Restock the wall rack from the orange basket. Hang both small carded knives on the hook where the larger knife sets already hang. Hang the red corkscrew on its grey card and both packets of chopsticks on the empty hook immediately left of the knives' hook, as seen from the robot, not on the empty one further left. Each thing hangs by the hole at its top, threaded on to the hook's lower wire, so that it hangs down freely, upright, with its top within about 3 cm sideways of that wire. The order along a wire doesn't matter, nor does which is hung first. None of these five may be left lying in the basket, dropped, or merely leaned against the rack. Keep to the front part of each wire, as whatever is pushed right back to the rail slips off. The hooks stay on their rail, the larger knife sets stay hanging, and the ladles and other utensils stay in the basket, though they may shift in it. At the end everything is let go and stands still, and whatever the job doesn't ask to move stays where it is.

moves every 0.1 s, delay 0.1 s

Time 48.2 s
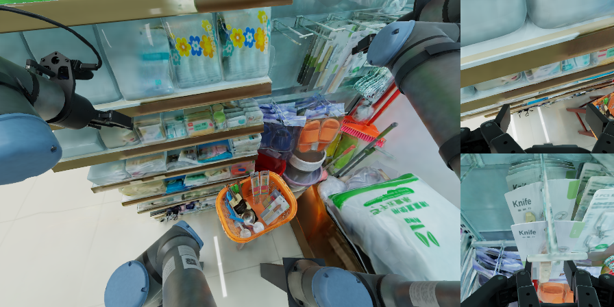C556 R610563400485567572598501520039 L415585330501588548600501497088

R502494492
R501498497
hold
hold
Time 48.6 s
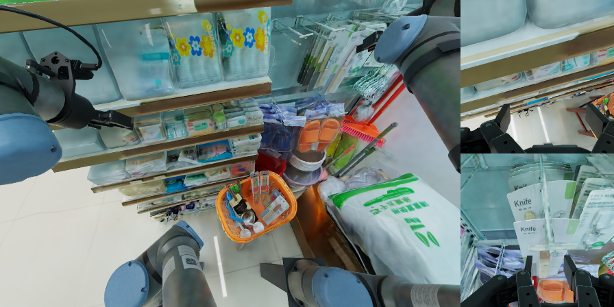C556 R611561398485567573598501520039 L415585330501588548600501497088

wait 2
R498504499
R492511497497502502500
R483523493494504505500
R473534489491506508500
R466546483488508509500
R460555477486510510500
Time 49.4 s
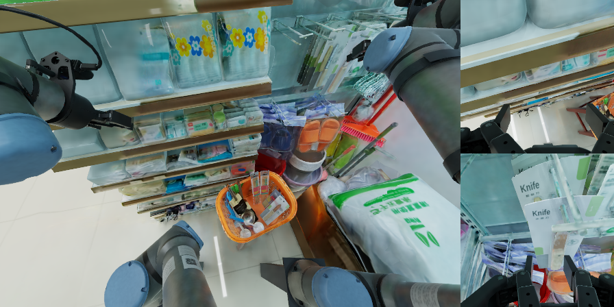C556 R602572394483573567599510513039 L415585330501588548600501497088

R456564470483512510500
R454570463482514510500
R454574456480516509500
R456577449480517507500
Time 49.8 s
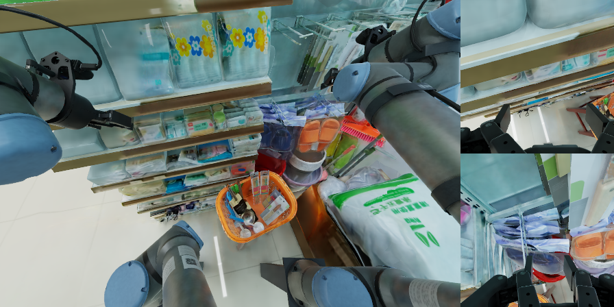C556 R586597382484584552597524493039 L415585330501588548600501497088

R460578444480518505500
R465578439481519503500
R471576436482520501500
R478573433484519499500
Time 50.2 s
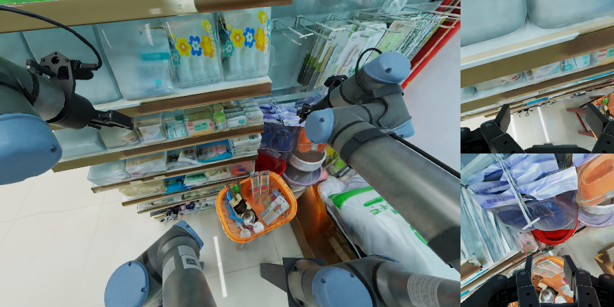C556 R573625360489594533591523464039 L415585330501588548600501497088

R484568434486518497500
R491563436488517495500
R496557441489516494500
R501550447491514494500
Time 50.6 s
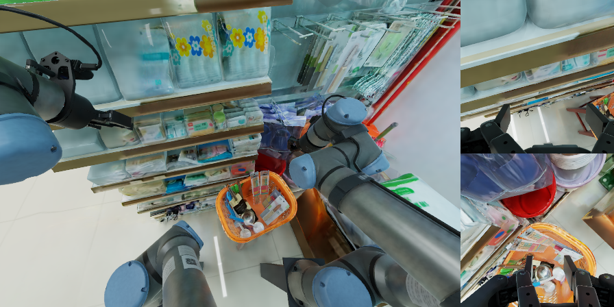C556 R568648337500598519581511442039 L415585330501588548600501497088

R504541454493512494500
R506533462495510495500
R505524472497507495500
R504515483498504497500
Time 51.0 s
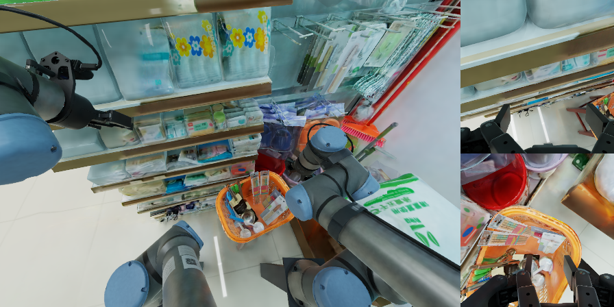C556 R570661323508599511573501431039 L415585330501588548600501497088

R502507493
R501502498
hold
hold
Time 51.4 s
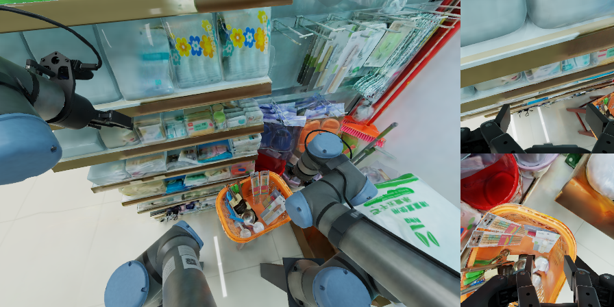C556 R570663321510599510572500430039 L415585330501588548600501497088

hold
R499504500
R496514503500502499500
R491528507500503498500
R487542510500504497500
R485554509500504497500
R485563506501505496500
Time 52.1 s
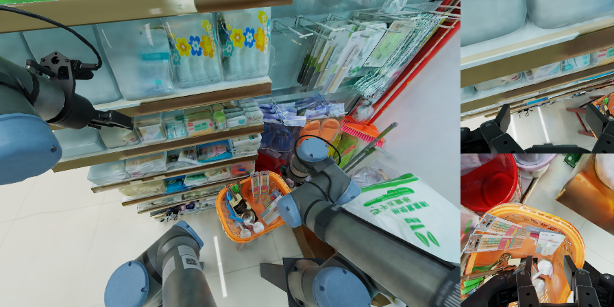C556 R565679324513599510568498427039 L415585330501588548600501497088

R487568500501506495500
R489570495501506494500
R494568489501506495500
R498565484502505495500
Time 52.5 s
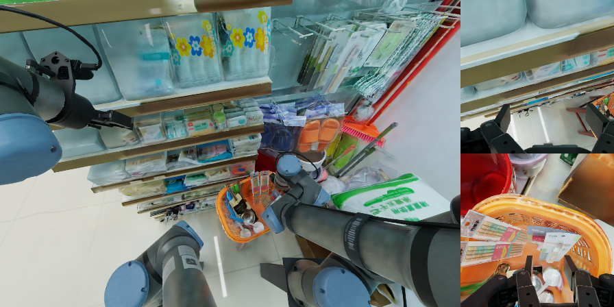C556 R561701323520598510563495423039 L415585330501588548600501497088

R503558480503505495500
R506550479503505495500
R508540480503505496500
R509531482502504496500
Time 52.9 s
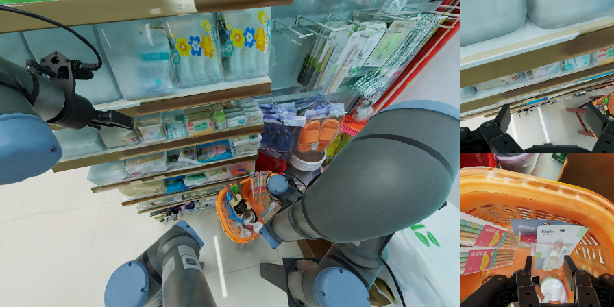C556 R563720316526596512558495418039 L415585330501588548600501497088

R508522486502503497500
R506513491
R503505496
hold
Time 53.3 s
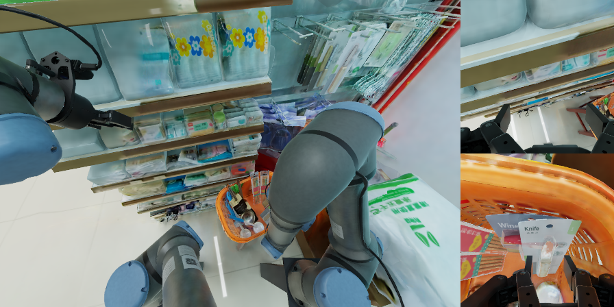C556 R565726312528595513555495417039 L415585330501588548600501497088

hold
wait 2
R502505501
R503510501
R505514502
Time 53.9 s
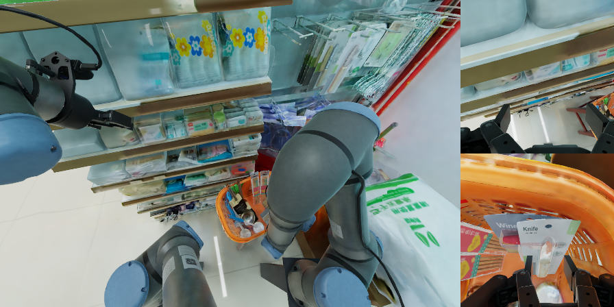C556 R566727312529595513555494417039 L415585330501588548600501497088

R505514502
R505514502
R504514502
R503512502
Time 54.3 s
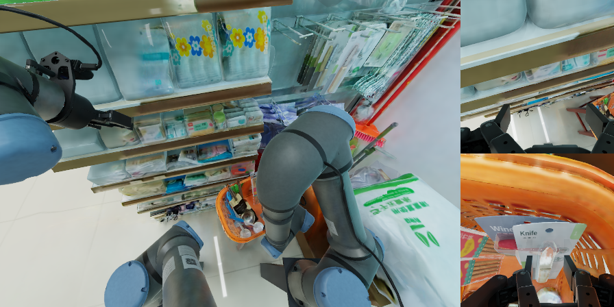C556 R567732313529595513555494417039 L415585330501588548600501497088

R503509502
R502506501
R502505501
R501503501
